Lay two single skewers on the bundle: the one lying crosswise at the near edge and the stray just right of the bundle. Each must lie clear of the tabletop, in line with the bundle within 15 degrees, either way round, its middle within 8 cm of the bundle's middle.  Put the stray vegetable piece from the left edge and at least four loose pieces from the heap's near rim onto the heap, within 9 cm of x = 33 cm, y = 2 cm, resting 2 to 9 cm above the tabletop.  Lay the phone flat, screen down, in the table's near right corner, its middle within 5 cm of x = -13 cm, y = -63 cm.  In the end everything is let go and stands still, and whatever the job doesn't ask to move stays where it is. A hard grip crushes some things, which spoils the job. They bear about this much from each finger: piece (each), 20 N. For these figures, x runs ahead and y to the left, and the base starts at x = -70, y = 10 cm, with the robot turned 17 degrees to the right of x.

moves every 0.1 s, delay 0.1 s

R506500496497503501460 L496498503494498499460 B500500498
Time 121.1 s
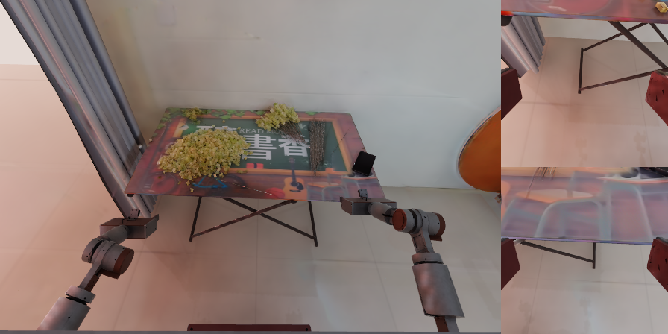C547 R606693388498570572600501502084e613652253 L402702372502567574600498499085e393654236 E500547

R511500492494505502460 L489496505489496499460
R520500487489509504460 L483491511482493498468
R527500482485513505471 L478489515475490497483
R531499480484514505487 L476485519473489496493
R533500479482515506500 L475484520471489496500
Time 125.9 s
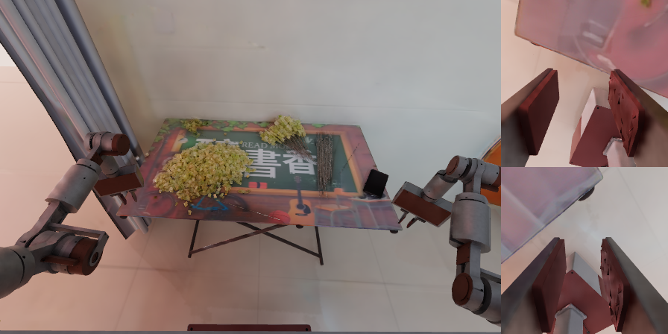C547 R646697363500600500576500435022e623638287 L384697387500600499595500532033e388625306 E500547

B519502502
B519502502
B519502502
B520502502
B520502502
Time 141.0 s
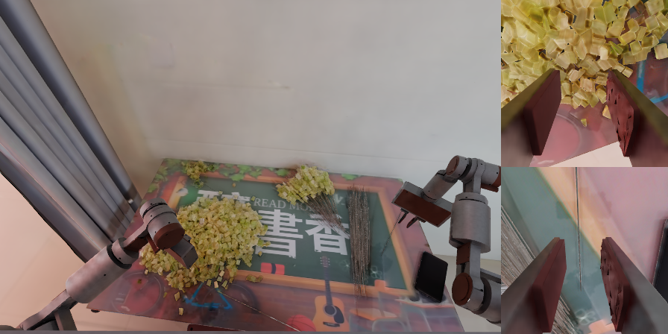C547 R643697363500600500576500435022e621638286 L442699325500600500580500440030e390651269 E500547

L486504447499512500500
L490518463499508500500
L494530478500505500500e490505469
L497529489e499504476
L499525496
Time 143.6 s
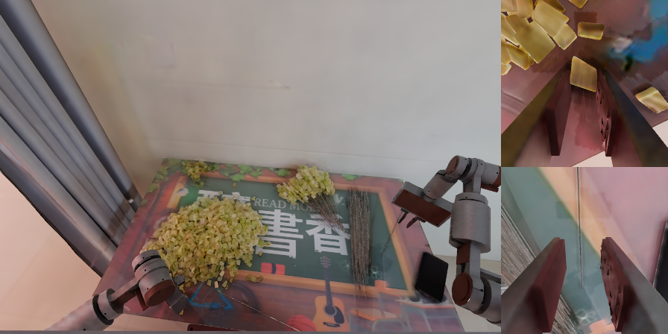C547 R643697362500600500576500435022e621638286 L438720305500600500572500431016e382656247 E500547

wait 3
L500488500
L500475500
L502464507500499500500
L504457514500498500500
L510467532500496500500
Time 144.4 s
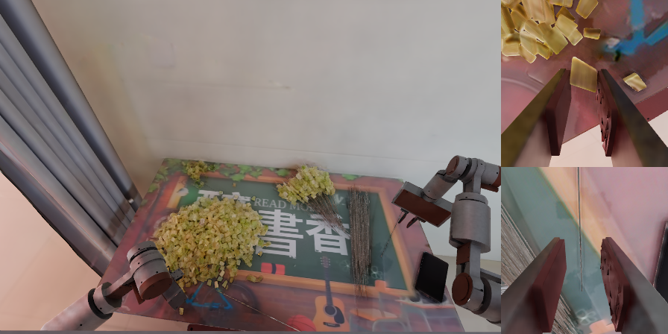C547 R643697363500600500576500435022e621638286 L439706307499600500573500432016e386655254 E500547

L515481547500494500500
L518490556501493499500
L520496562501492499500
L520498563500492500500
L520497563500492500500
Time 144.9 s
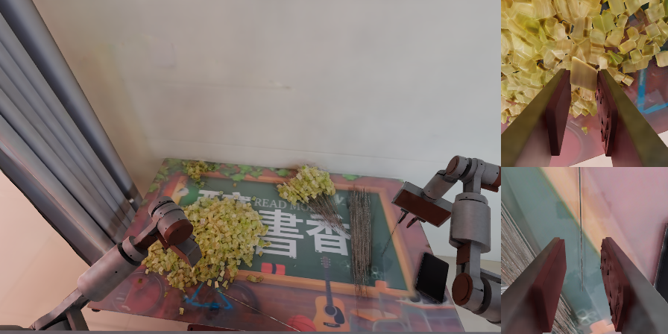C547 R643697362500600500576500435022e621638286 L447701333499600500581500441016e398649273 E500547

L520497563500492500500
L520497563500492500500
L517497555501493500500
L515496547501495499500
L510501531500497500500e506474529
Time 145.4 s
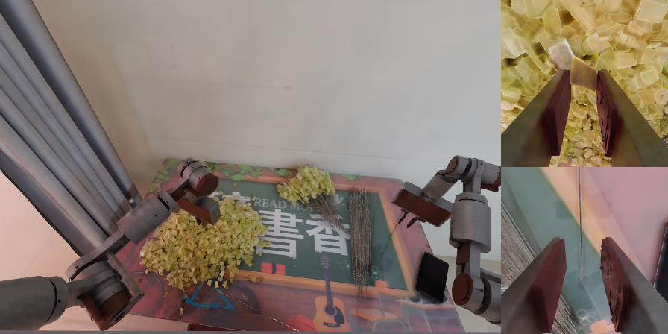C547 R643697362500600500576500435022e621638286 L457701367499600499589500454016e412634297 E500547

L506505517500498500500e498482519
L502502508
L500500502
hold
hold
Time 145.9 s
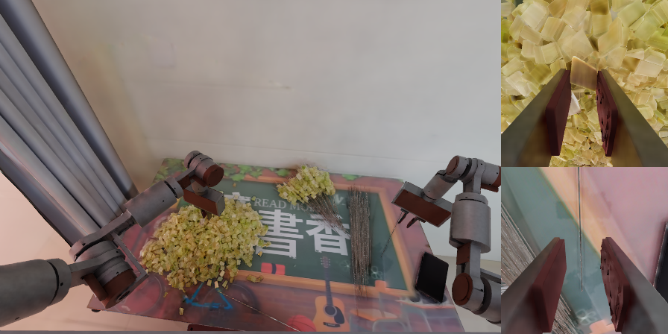C547 R643697362500600500576500435022e621638286 L459702371500600499590500456016e414628304 E500547

L500499500500500500514
L500499500500500500506
hold
hold
hold
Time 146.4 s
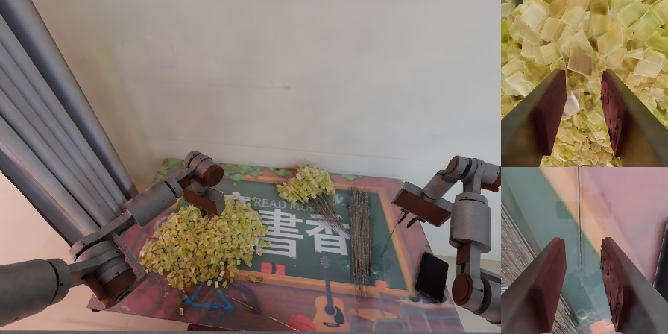C547 R643697362500600500576500435022e621638286 L459702371500600499590500456023e414628303 E500547

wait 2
L500495495
L500490490500498500500
L502495476500496500500
L503500463500495500500e486522478
L503503449500494500500e483527471
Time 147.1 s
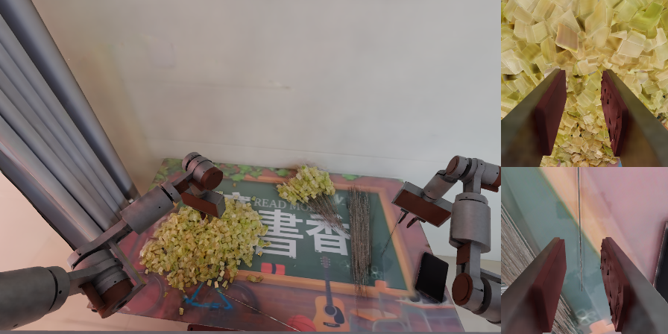C547 R643697362500600500576500435022e621638286 L460699365501600500592500460023e412633298 E500547

L503502442500493500500
L503503439499493501500
L504503438499492500500
L505502439500492500500
L505502439500493500500
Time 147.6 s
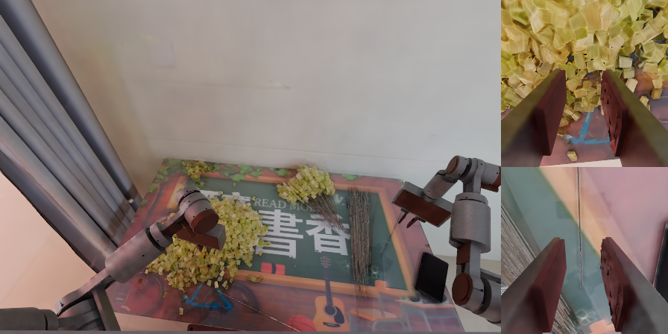C547 R643697362500600500576500435022e621638286 L462699334500600500597500474023e408647278 E500547

L504505446499494500500e497516461
L503508452499494500500e498513464
L502519468500496500500
L501531482
L499528492
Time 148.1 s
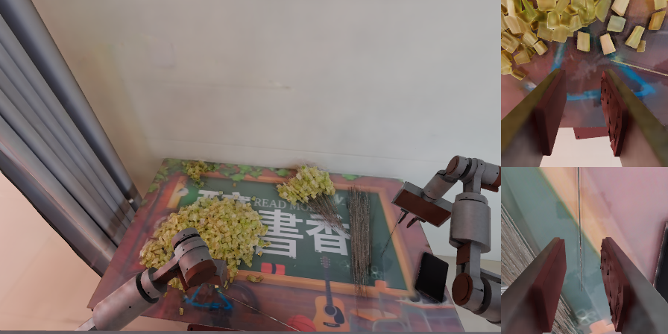C547 R643697362500600500576500435022e621638286 L464705310501600500599500484023e407655259 E500547

L499522498
L500511500e504501493
L500502500e505501495
hold
hold
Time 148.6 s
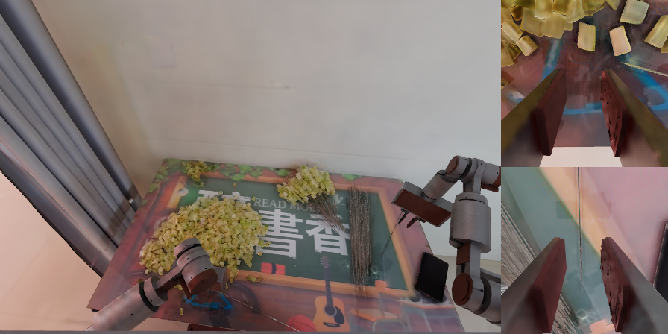C547 R643697362500600500576500435022e621638286 L463713310500600500599500485023e406656255 E500547

hold
L500505504500497500500
L501510508500495500500
L501509509500496500500
L501509509500496500500
L501505505
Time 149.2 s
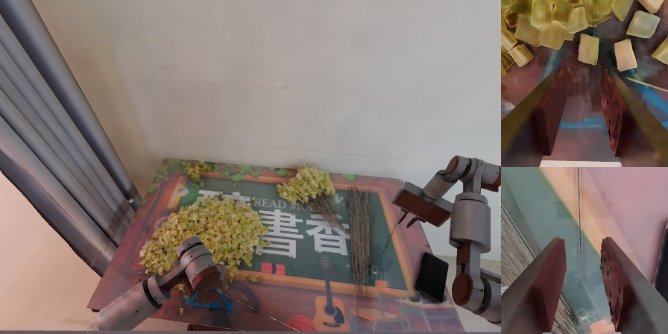C547 R643697362500600500576500435022e621638286 L464717312500600500600500490023e407656256 E500547

hold
hold
hold
L500499503
L500499505
L500499503
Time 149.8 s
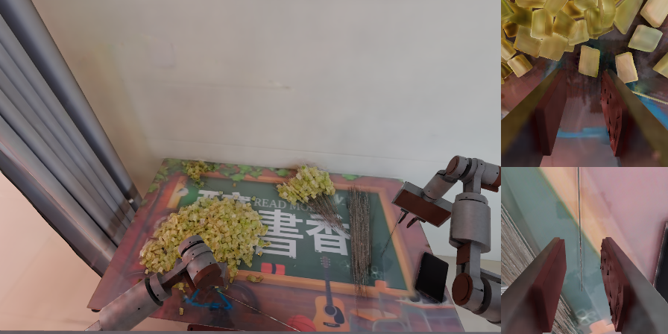C547 R643697362500600500576500435022e621638286 L464718314500600500600500492023e407656257 E500547

hold
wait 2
L500505499
L501509499
L501506499500500500495
L500501500500500500495
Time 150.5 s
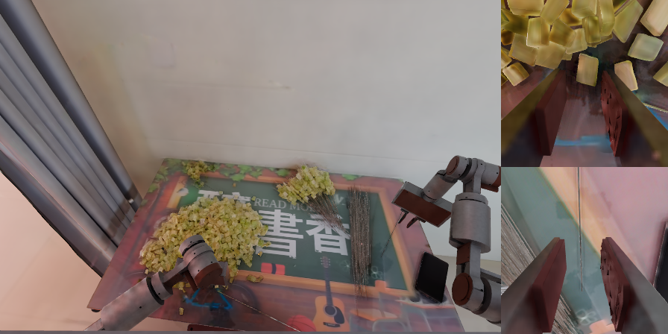C547 R643697362500600500576500435022e621638286 L464718314500600500600500492021e407655257 E500547

L500500500500500500493 B500500500
L500500500500500500493
L500503500500500500494
L500501500500500500495
hold
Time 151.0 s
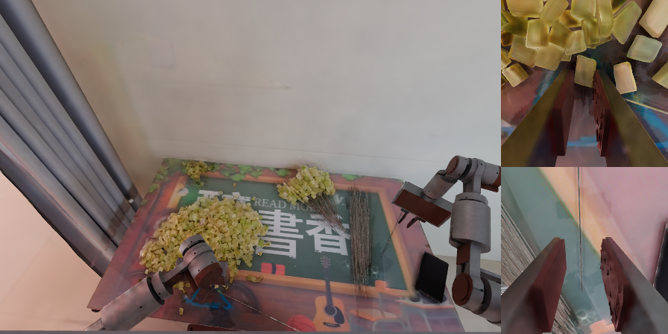C547 R643697362500600500576500435022e621638286 L464719315500600500600500492012e407655257 E500547

hold
hold
hold
hold
hold
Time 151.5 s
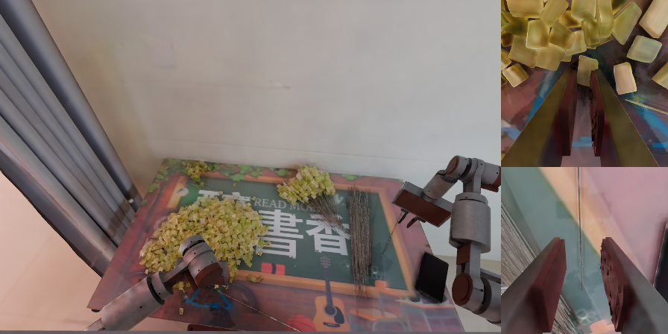C547 R643697362500600500576500435022e621638286 L464719315500600500600500492008e408655258 E500547

L500488500
L500477500
L500466507
L501458514
L501468532500498500500
L502480547500497500500
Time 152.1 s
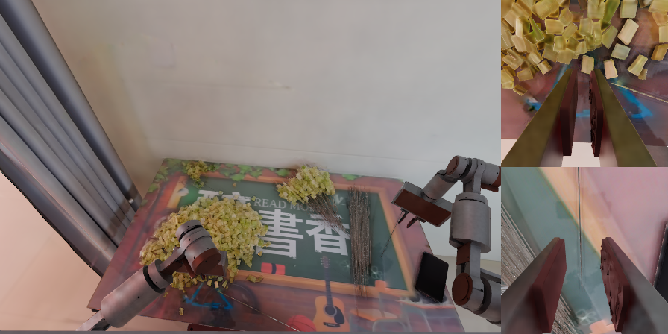C547 R643697363500600500576500435022e621638286 L464703321500600500600500493008e411652267 E500547

L503489558500497500500e503478550
L502496564500496500500e501473555
L501497567501496500500
L503497566501497500500
L503496556501497500500
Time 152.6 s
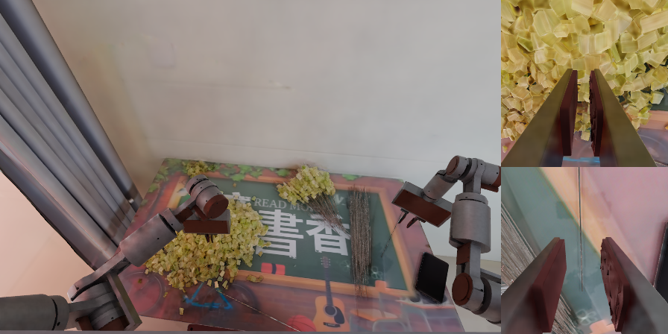C547 R643697362500600500576500435022e621638286 L465701354499600499600501500008e415639290 E500547

L502497546500497500500e503467539
L502501531e498474529
L500503519
L500503507
hold
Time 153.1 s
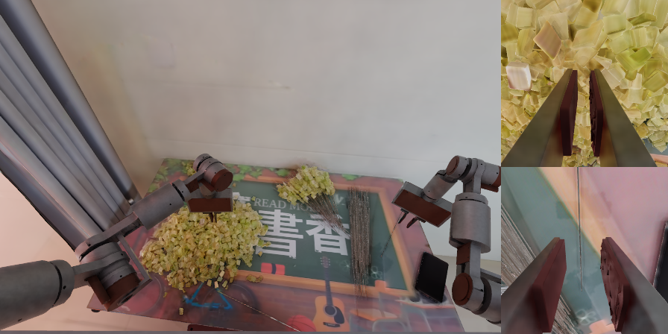C547 R643697362500600500576500435022e621638286 L466702368499600499600501503008e417628303 E500547

hold
hold
L500496493500500500513
L499493486500501500513
L498497469500502500500
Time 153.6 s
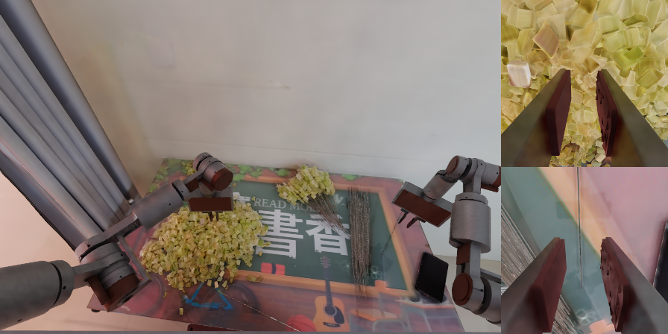C547 R643697362500600500576500435022e621638286 L467700367500600500600500502018e416629302 E500547

L498500454500503500500e477526476
L498502440500504500500e474528469
L497502434500504500500
L497503431499504500500
L497502432499505500500
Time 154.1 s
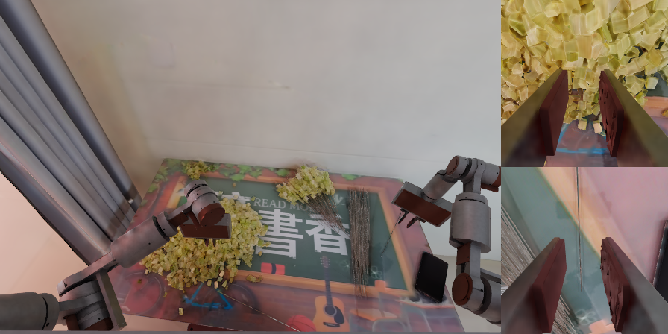C547 R643697362500600500576500435022e621638286 L466699335501600500600499495020e407644284 E500547

L497503437499505500500
L497505442500504501500e500521452
L498518460e504518455
L500530475
L500529489
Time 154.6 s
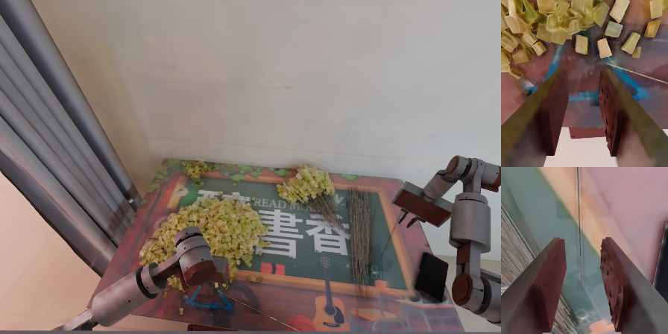C547 R643697362500600500576500435022e621638286 L465704311500600500599500489020e404653265 E500547

L499525497
L499513499e506503487
L500503499e508503489
hold
hold
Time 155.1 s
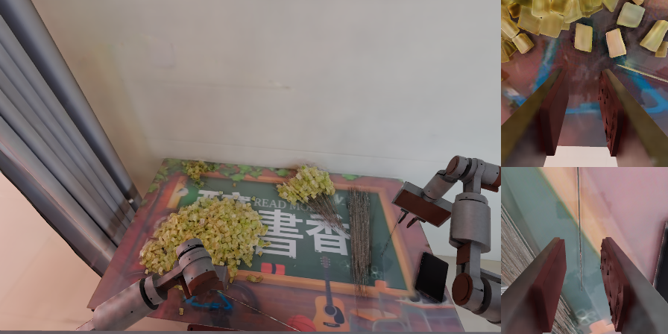C547 R643697362500600500576500435022e621638286 L465713310500600500599500489020e403655259 E500547

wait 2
L499507502
L498514504
L499514503
L500512502e505502492
L499506501e506502492
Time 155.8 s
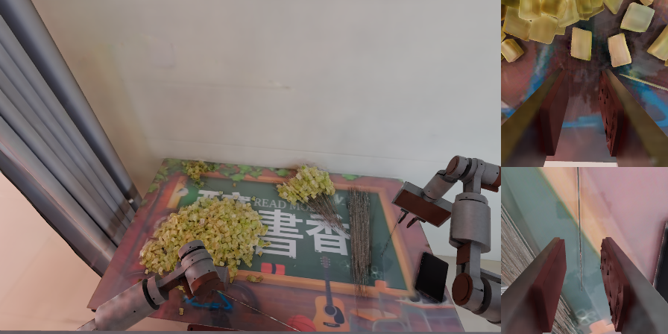C547 R643697362500600500576500435022e621638286 L464718311500600500599500489020e403655259 E500547

hold
hold
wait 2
L501501503
L502502506
L502502506
